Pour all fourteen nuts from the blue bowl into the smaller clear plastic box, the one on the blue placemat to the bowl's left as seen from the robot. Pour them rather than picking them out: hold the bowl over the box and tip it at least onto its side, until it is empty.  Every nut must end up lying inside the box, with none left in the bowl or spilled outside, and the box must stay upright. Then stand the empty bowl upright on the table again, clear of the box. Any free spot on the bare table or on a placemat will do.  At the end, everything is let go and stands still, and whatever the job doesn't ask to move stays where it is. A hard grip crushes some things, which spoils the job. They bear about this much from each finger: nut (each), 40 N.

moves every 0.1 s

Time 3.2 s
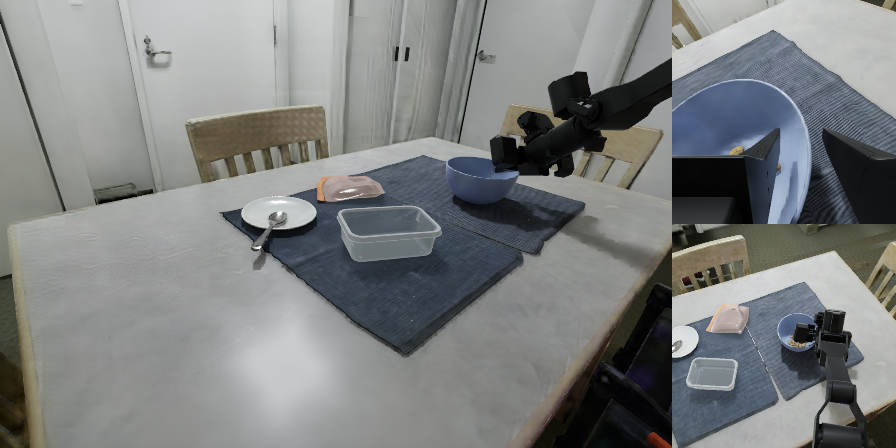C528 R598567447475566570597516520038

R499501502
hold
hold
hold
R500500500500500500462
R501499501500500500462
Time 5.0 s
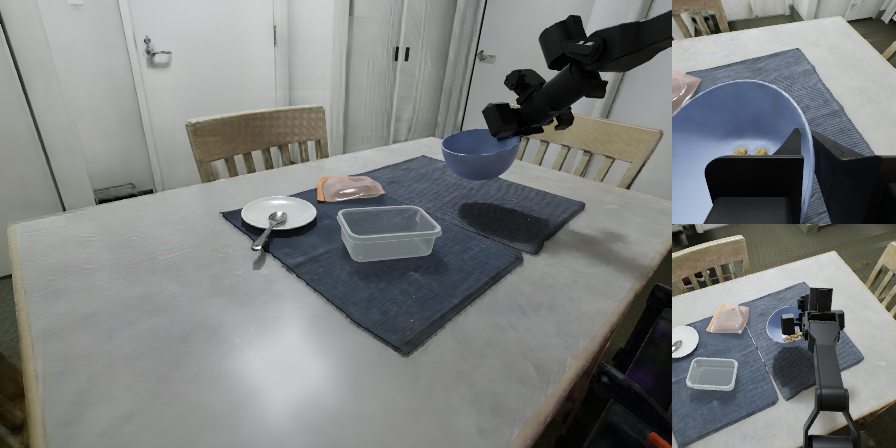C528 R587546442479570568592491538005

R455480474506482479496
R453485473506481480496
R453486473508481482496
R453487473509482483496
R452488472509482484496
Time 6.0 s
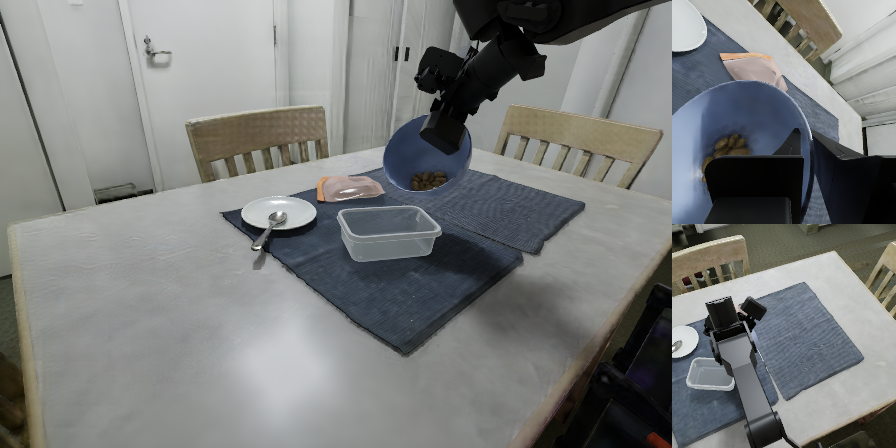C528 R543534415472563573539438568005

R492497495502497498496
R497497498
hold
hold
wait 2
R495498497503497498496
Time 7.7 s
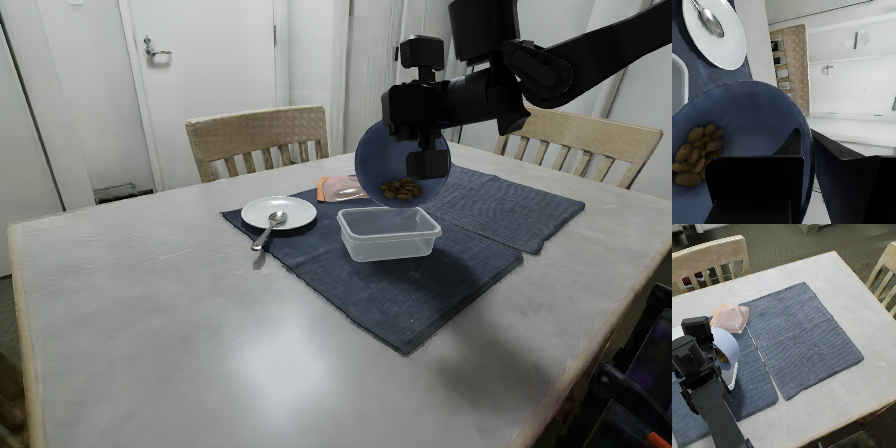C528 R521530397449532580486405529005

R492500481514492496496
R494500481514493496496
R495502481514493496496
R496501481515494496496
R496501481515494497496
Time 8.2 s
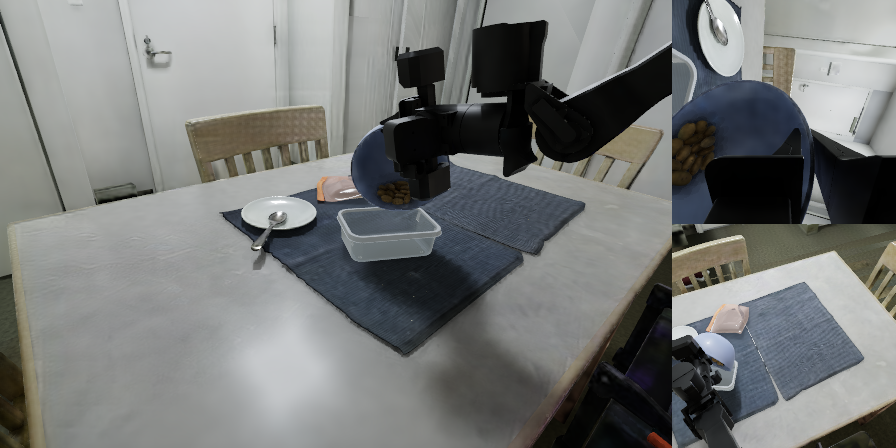C528 R518530387440516579478402503005

R496501481515495498496
R497503481515495497496
R498504480515496497496
R499505481515496498496
R499505484513498498496
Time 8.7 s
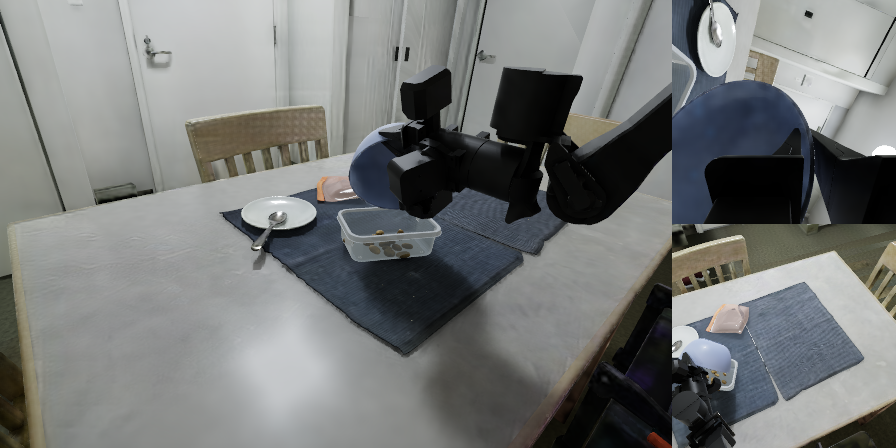C528 R517530378434498575475406476005

R499505487511498498496
R499503493506499499496
R500501497
hold
hold
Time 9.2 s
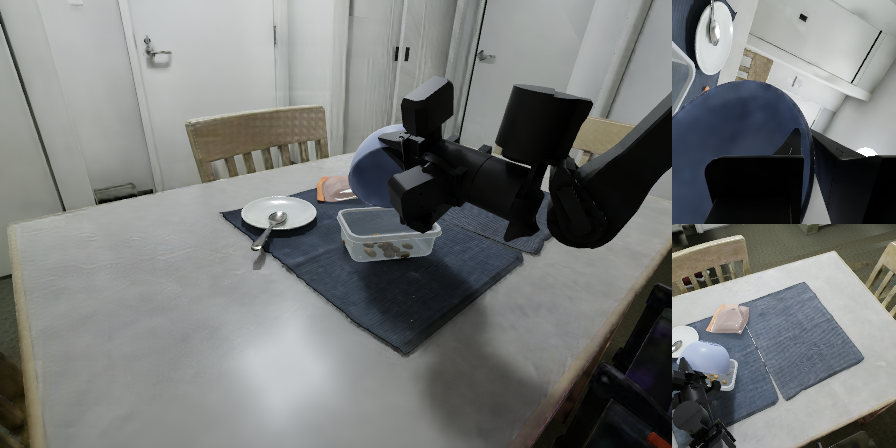C528 R517531375433493574475409468005

hold
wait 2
R501497506496501501496
R501494510491501501496
R502487523482504503496
R503484532475507504496
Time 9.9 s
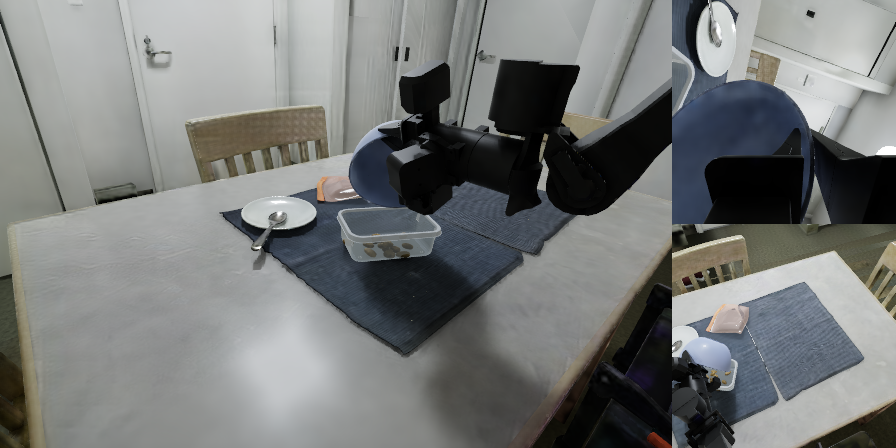C528 R517529379435501576475405480005

R506486537471510506496
R509492538471511506496
R515498541472513508496
R519502543473515509496
R527505545474517510496
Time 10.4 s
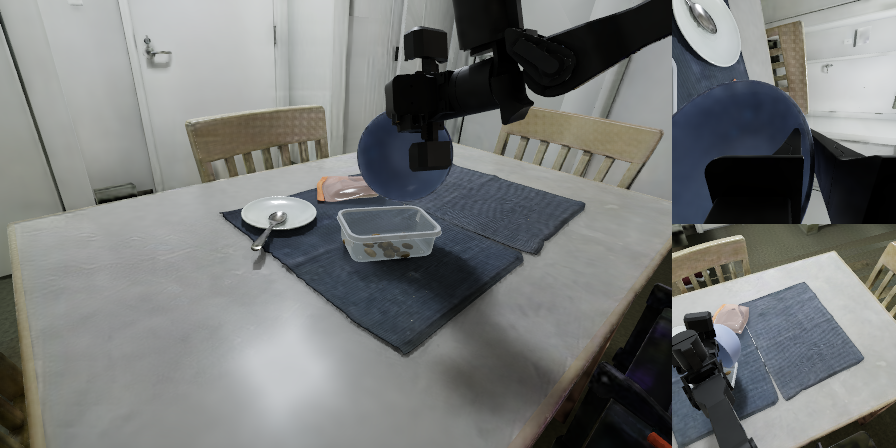C528 R525528402453537580491408537005

R534505546475518511496
R540505546478519512496
R543506545480519512496
R546507542481519514496
R548507540483520515496
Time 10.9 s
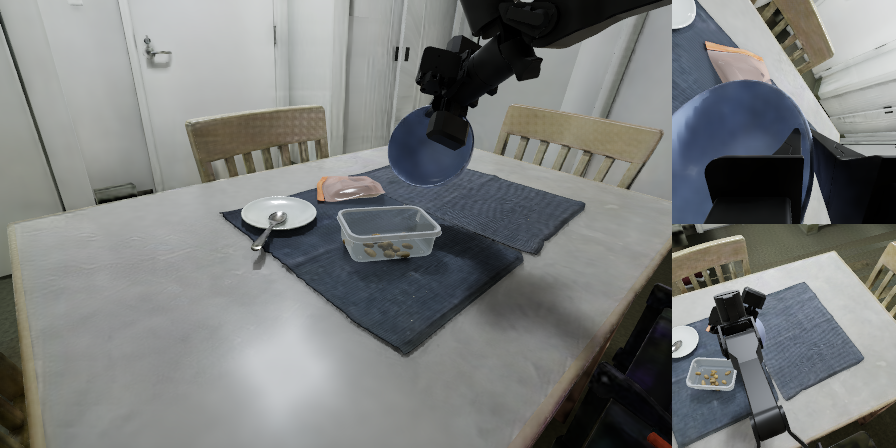C528 R546532425470558576528429565005

R550510536484520516496
R551509534485520516496
R552512530486520518496
R553514528487521520496
R552519525488522521496
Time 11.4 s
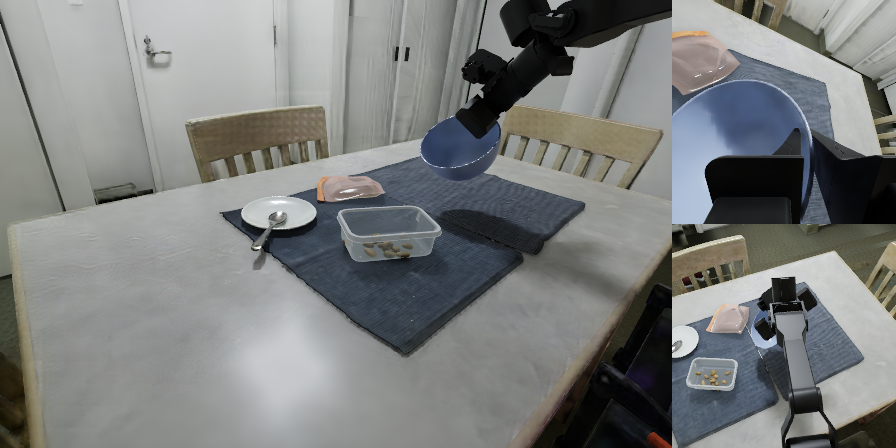C528 R573539440479569569569461560005

R550521521489522522496
R544524515492521523496
R540527511493521524496
R533534508495520525496
R530538507496520525496
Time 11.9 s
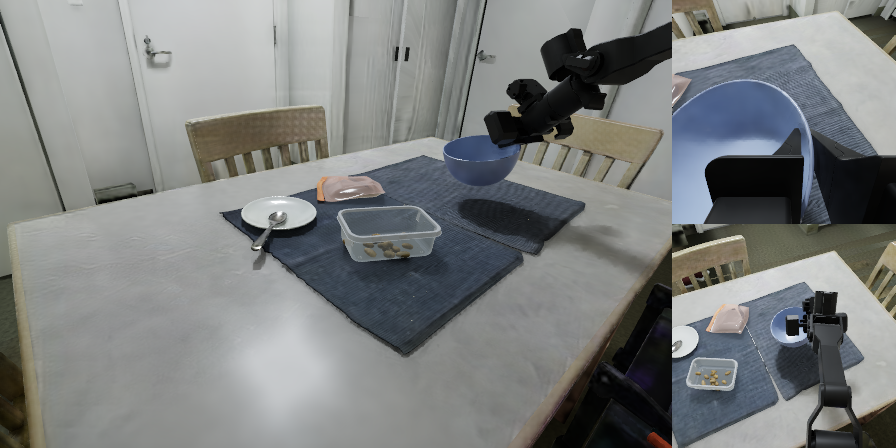C528 R594553446477569569595501530005

R521536507498514518496
R513531507499508511496
R505520505500502505496
R501514503
R500510501
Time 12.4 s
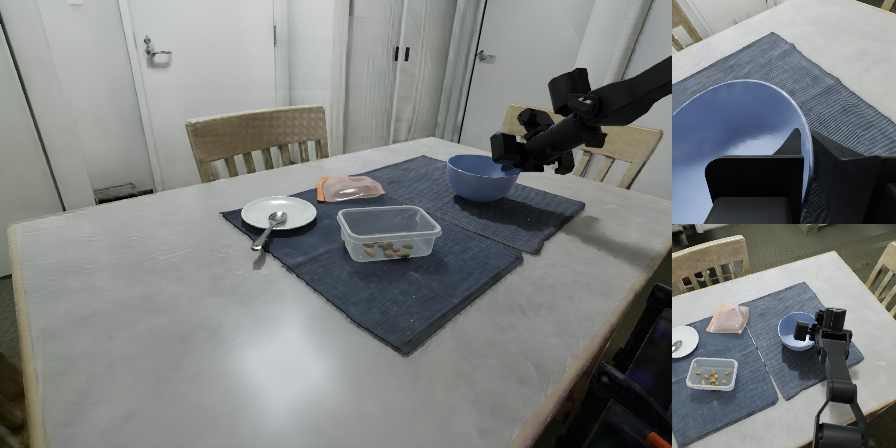C528 R598566448475567570597516520005

R500508501
R501504500
R499503499
hold
hold
hold
hold
R501502500
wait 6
R500500499500500500535
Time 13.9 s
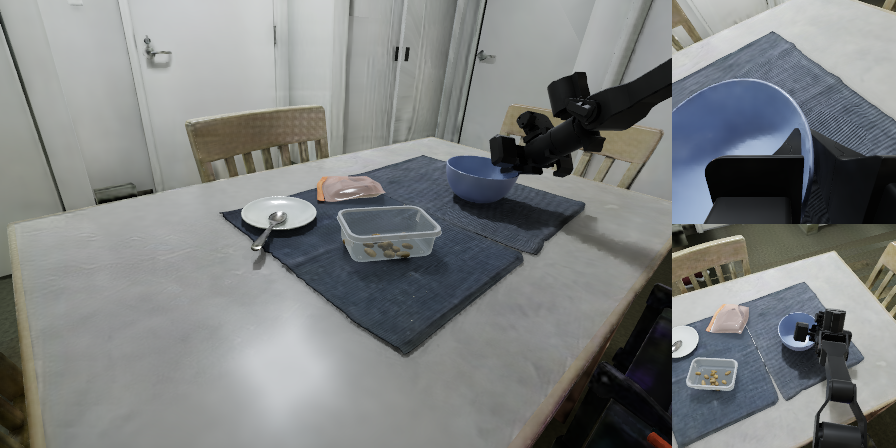C528 R598567448474566571597516520008

R501499500500501500535
R500499499500500500528
R501496501501500500507
R502492498
R504487496
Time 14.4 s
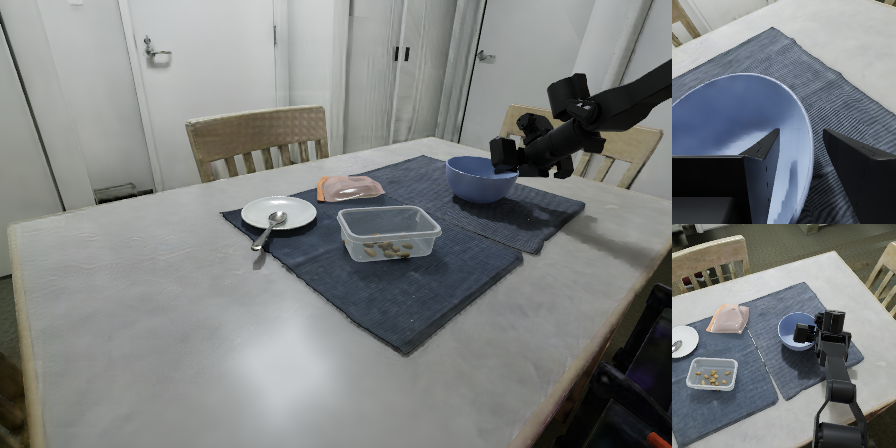C528 R598567447475567570597516520039

R506475489
R509466484
R512459479
R514453478
R513456479
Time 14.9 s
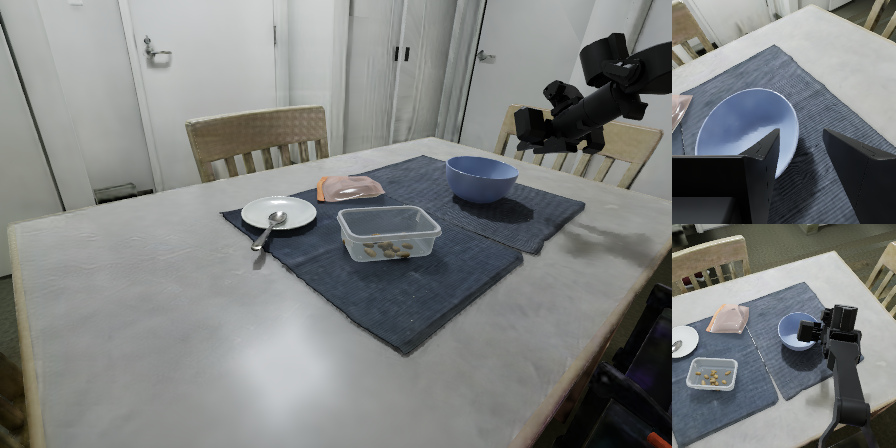C528 R604549438475567570597516520039

R510461480
R507473486
R505482491
R503491496
R501495499
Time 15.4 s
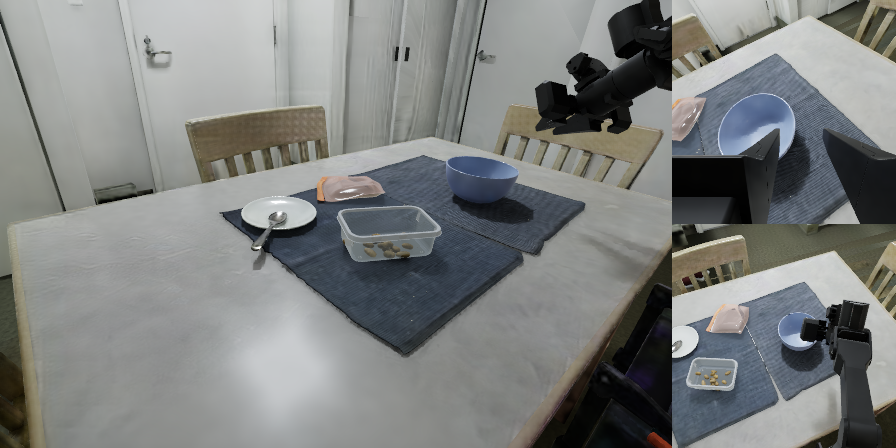C528 R606540433475567570597516520039

R499498501
R500496501
R499497500
R501496500
hold
hold
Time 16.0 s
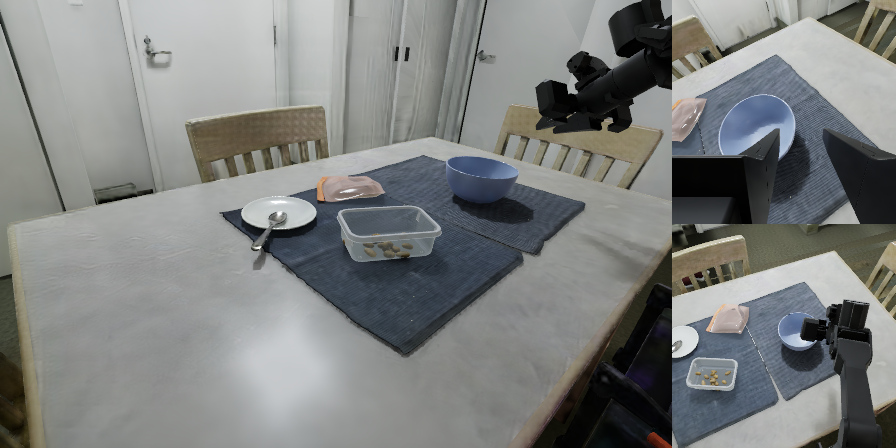C528 R606539433475566570597516520039

hold
hold
hold
hold
hold
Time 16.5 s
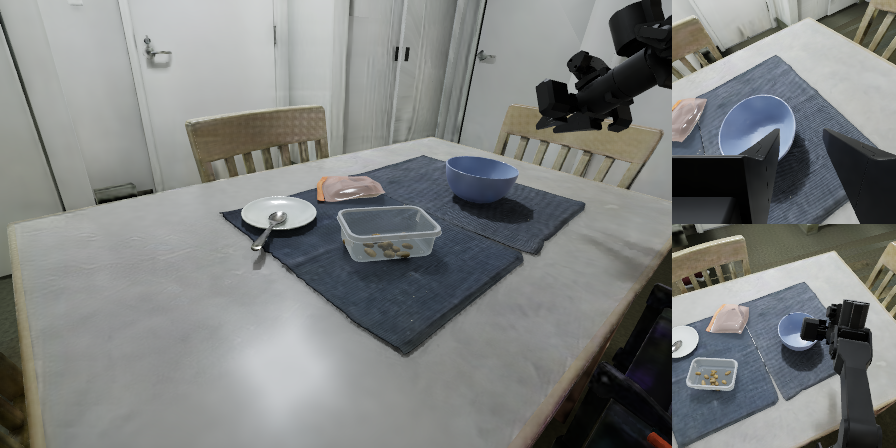C528 R606539433475566571597516520039

hold
hold
hold
hold
hold
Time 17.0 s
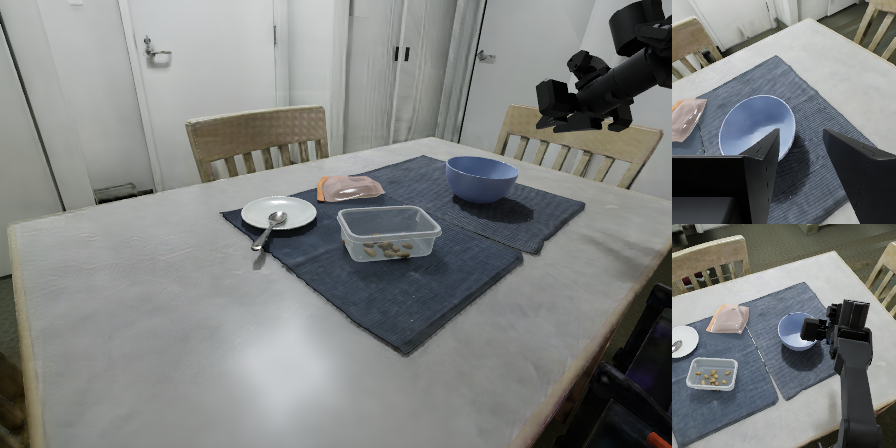C528 R606539433475566571597516520039

done
